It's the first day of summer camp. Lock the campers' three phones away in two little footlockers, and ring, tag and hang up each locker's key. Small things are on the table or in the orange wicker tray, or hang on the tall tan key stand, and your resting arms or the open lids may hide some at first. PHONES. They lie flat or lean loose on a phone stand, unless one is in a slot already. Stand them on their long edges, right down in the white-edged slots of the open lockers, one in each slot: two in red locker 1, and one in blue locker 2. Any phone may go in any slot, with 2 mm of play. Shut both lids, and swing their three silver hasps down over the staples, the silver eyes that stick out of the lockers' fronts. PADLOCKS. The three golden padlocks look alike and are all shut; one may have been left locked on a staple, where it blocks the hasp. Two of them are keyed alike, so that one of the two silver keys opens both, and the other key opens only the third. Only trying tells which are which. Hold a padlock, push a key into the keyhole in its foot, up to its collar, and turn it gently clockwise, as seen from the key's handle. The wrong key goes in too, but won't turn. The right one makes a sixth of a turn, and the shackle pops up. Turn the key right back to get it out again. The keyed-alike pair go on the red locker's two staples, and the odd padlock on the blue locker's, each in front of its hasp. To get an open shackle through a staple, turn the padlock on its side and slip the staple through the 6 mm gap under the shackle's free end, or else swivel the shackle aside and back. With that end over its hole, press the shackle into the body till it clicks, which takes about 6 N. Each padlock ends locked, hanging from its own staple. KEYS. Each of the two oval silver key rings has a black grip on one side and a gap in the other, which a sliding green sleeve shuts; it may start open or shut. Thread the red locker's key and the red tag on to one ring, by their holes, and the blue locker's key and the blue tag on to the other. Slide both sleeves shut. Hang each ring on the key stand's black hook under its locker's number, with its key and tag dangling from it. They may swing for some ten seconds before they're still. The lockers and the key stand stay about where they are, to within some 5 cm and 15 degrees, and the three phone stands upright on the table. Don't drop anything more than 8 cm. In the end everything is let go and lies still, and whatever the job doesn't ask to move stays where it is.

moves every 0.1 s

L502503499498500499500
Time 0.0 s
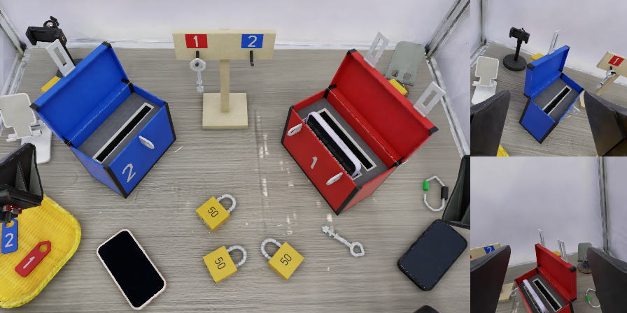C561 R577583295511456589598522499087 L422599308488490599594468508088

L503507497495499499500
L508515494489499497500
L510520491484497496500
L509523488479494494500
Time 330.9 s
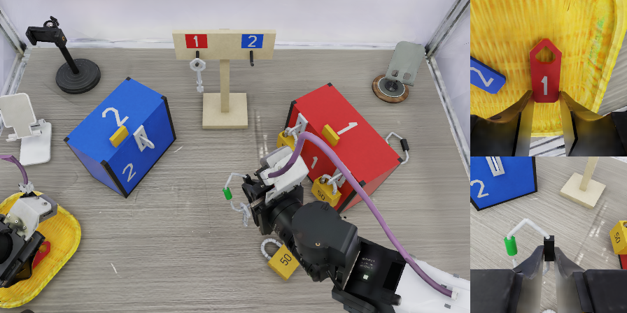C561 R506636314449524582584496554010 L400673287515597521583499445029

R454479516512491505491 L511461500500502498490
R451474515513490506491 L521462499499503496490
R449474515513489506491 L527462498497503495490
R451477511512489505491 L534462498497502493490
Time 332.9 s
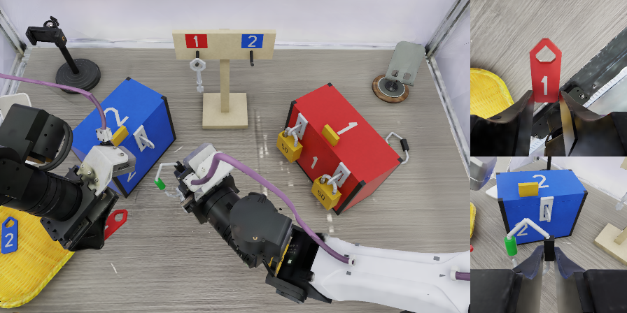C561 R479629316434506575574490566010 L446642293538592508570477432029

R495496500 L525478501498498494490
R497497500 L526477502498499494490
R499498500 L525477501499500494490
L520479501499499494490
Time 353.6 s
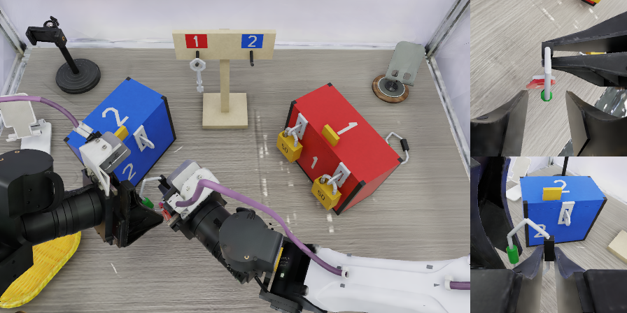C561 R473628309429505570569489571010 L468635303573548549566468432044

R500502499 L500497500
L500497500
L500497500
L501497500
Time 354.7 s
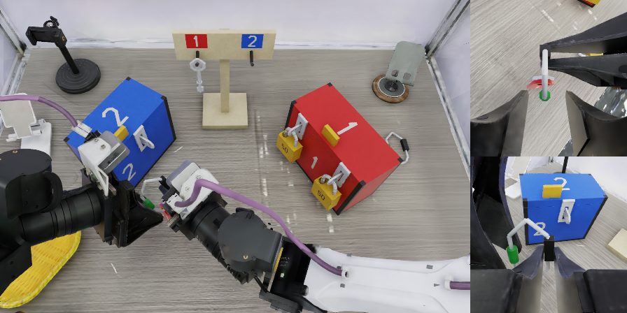C561 R473628309429506570569489571010 L468634303573548549566468432044

L484498485
L476497480
R509494489501499505491 L480500486501497501486
R518489479501497509491 L488503494501495502486
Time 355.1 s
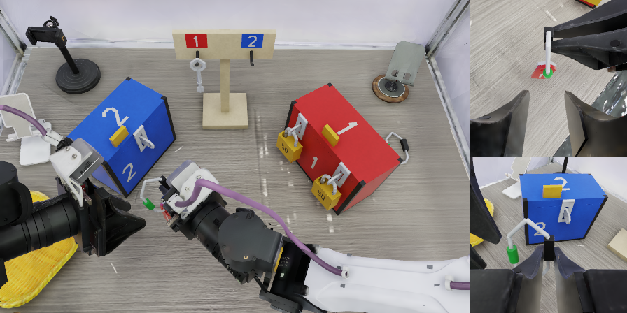C561 R474628308429505570569489571010 L462630299572544553568471432036

R523486473501496511491 L496506500501495502489
R528481467502495514490 L502510514502490502500
R528478466502495516491 L505510527506485502500
R526484469502495514491 L508510533507483502500
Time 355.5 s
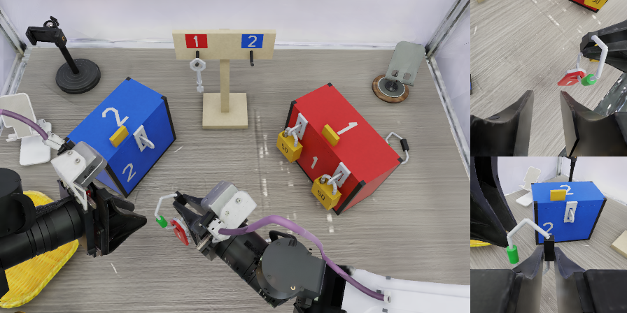C561 R481623299425495566566496575010 L464630300570543557570475433031

R528485469502496514491 L508508542509479501500
R529485470502496514490 L507505549511476500500
R529488471501497513491 L506503548512476499500
R530486471501497513491 L506500549513475499500
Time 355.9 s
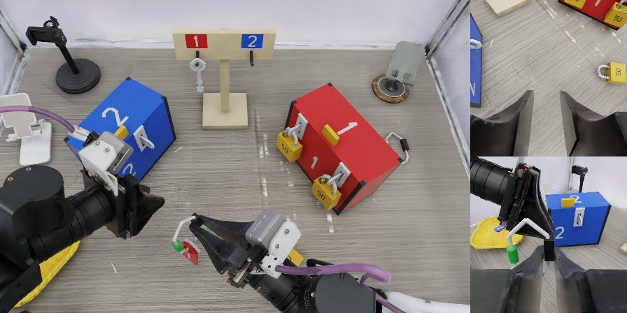C561 R489617289422484560561503579010 L469633310560541569579482441031

R531486472501498514491 L506497550515475498500
R529491474501498512491 L506495547515476498500
R521498485500500508491 L506494549516475497500
R513503495500502503491 L506494550517474497500
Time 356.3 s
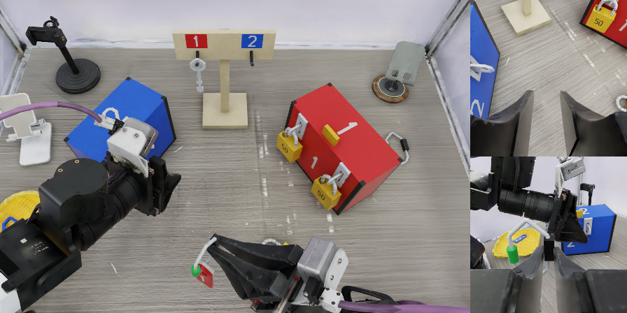C561 R495611280422473556556510582010 L473635320549537579587489451031

R507508502500503499491 L504491543516477496500
R505512502500503497491 L505488544517476496500
R504512501500502497491 L505481547519475495500
R504512501500502497491 L505478542518478495500
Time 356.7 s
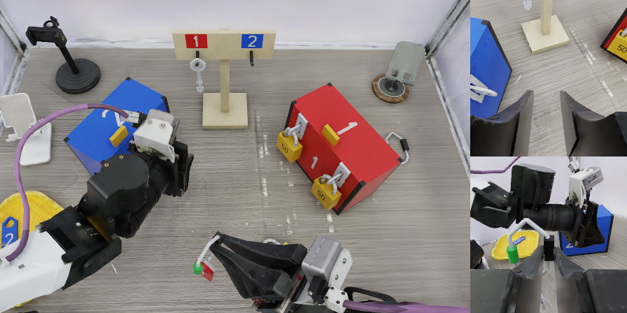C561 R496611281423472558557511581010 L478638333532528590594497467031

R503510500 L506478543519477495500
R502507500 L505477543520476495500
R501503500 L504478538518479495500
L502482536517480496500
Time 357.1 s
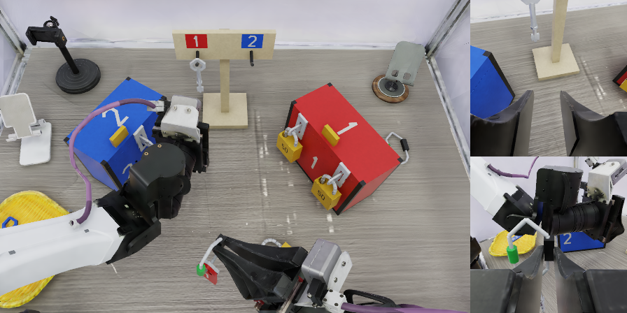C561 R497613281424473559558510581010 L483637345518516597598500482031

L498481532516481496500
L500481532515482496500
L498486521511486497500
L495489516508489498500
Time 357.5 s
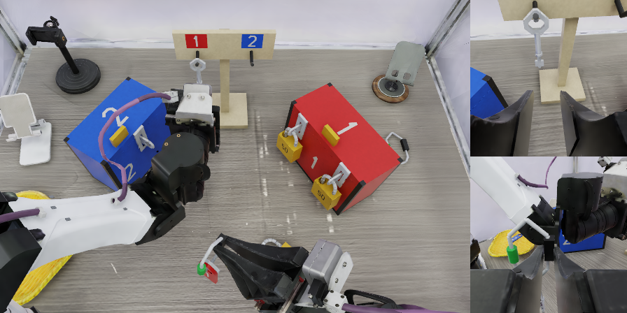C561 R497613281424473559558510581010 L485635354506505600600501494031

L493490513506492498500
L495492515505493498500
L495497514504494498500
L493499512503494499500
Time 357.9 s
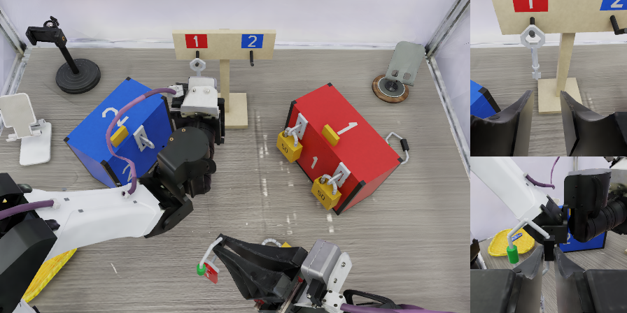C561 R497613281424473559559510581010 L487632357504501600600500496031

L491500510502494499500
L490499511502494499500
L490499511502495498500
L490500512501495499500
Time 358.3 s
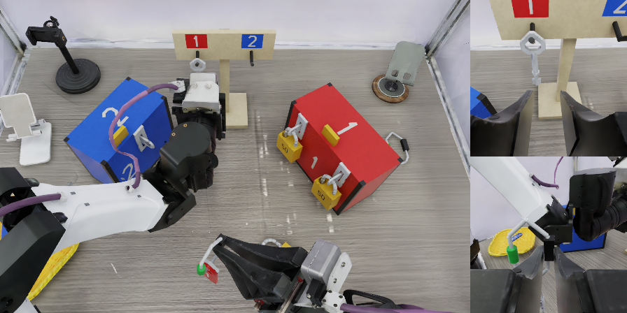C561 R497613281424473559559510581010 L487632360503500600600500497031

L490501509501495499500
L491501506501495499500
L492503503500496499500
L491504502500496500500
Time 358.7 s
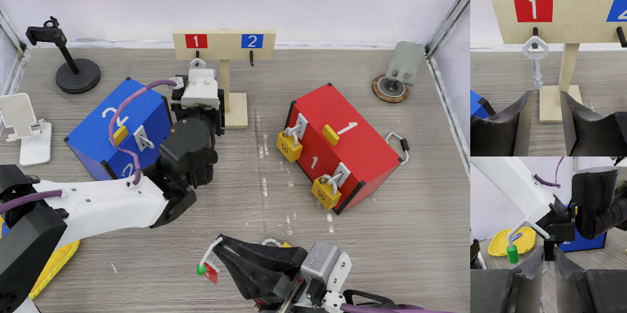C561 R497613281424473559559510581010 L486631361502500600600499498031

L491504502500496500500
L491504502500496500500
L492503502500497500500
L494503502
L496501500
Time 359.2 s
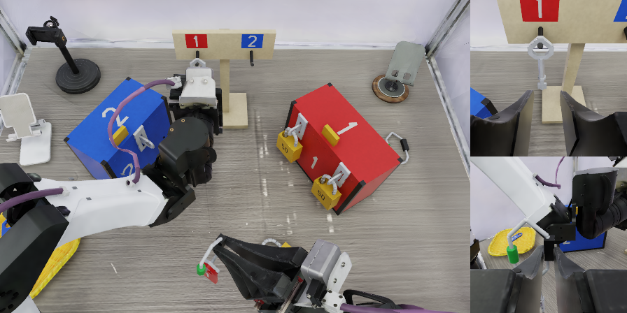C561 R497613281424473559559510581010 L485632362500499600600499500031

L498501499
L499502499
L500502499
L500503499
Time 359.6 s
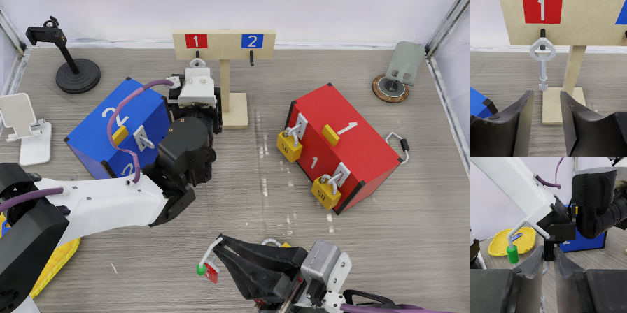C561 R497613281424473559559510581010 L484631362499499600600499501031

L500503499
L500503499
L500503499
L500503499
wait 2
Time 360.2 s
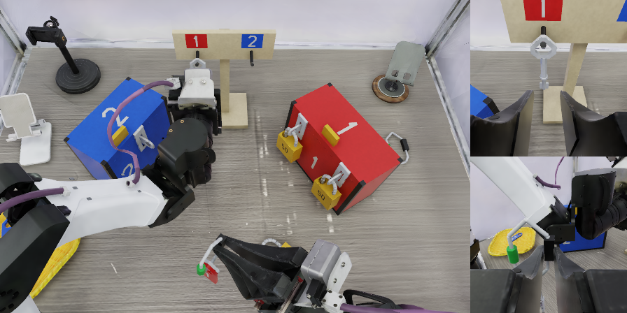C561 R497613281424473559559510581010 L484632362499499600600499501031

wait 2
L500501505
L499501511
L499501516
L499497520
L503491520
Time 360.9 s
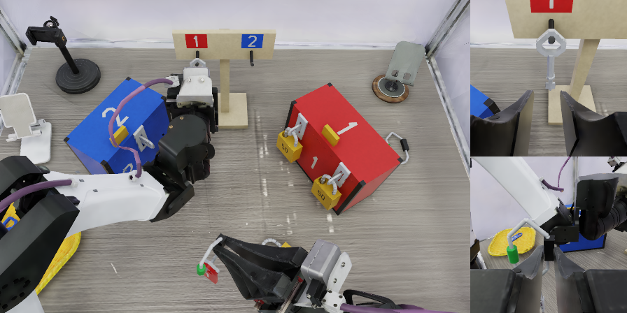C561 R497613281424473559559510581010 L482635365497501600600501503031

L505489518502501498500
L506491515
L506493511
L505494510
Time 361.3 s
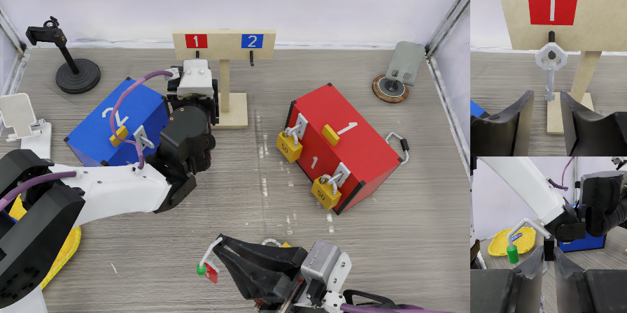C561 R497613281424473559559510581010 L482635368496500600600500504031

L504494511
L504494513
L504494513
L505495510
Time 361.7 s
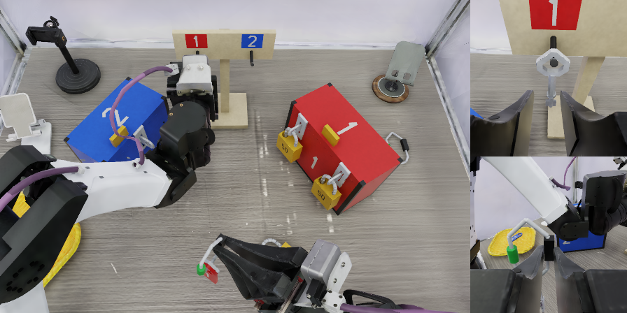C561 R497613281424473559559510581010 L482635371496500600600500504031

L505494507
L506494505
L505493504
L505493504
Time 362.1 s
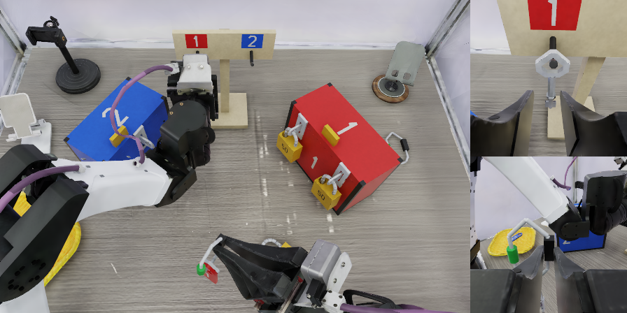C561 R497613281424473559559510581010 L482635371496500600600500504031

L505493504
L504494504
L503496502
hold
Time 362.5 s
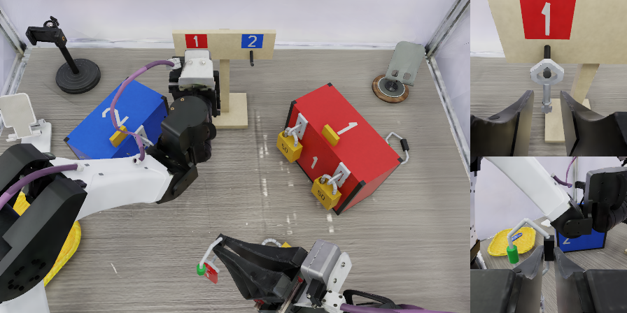C561 R497613281424473559559510581010 L483633372498499600600500502031

hold
hold
hold
hold
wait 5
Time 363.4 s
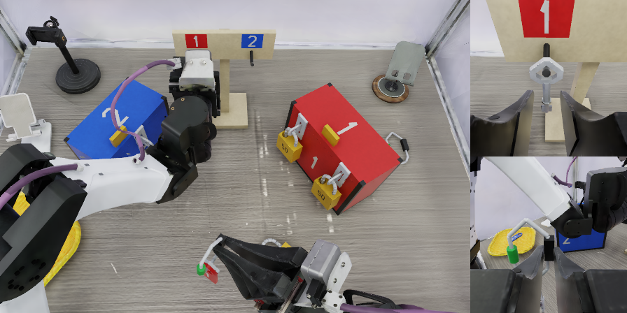C561 R497613281424473559559510581010 L483634372498500600600500502031

L500499500500500500469
L500498500500500500469
L500499500500500500481
L500499500500500500491
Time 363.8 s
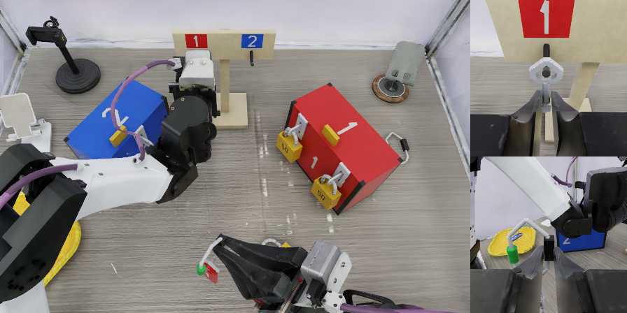C561 R497613281424473559559510581010 L483634372498500600600500502010

L500499500500500500491
L500499500500500500491
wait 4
L500497499
L500494498
L500492496
L500490494
L500490494
L500488492
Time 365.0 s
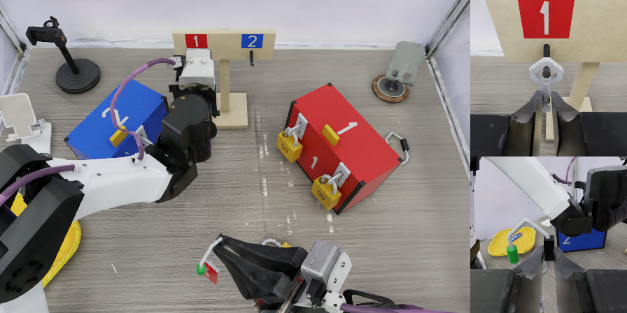C561 R497613281424473559559510581010 L483633372498501600600501502010

L499487490
L499488490
L498489489
L499492487
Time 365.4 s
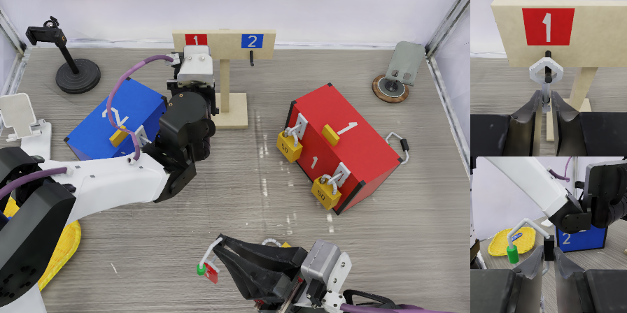C561 R497613281424473559559510581010 L483631371498501600600501502010

L500492487
L500491486
L500490486
L499491487
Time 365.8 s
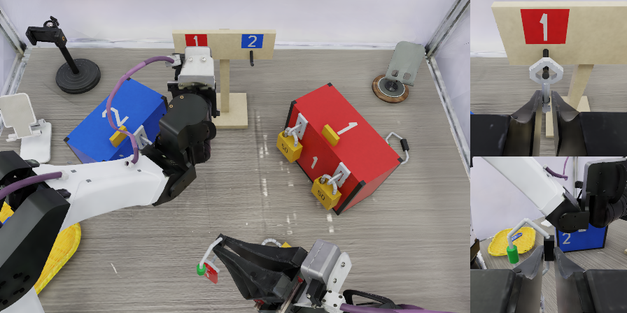C561 R497614281424473559559510581010 L483630370499501600600501501010

L498491486
L498492485
L497493486
L497493486
